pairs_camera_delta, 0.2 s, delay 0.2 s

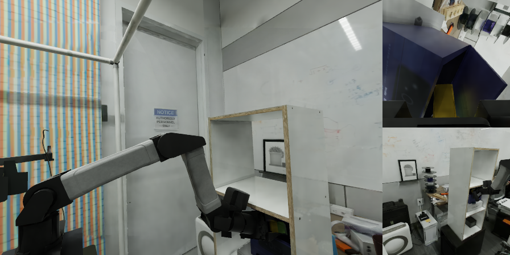R 289 337 524, 81 39 44, 10 -83 55, 29. Camera 236, -4 -100 4

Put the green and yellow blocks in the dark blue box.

position x=+1 y=+1 z=-1 rotation rx=+0.0 ry=+0.0 rz=-0.1 grip=-11
